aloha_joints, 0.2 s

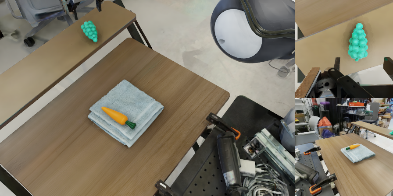R joints -6 52 4 -57 -7 117 18, 815 -66 221, 14 -6 -99, 34 94 0, 73. Camera 211 359 780, 38 -44 -81, -76 -65 0
[-0.103, 0.904, 0.065, -0.991, -0.125, 2.050, 0.312, 0.81]

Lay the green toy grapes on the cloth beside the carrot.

[-0.108, 0.933, 0.067, -0.945, -0.109, 2.032, 0.304, 0.81]
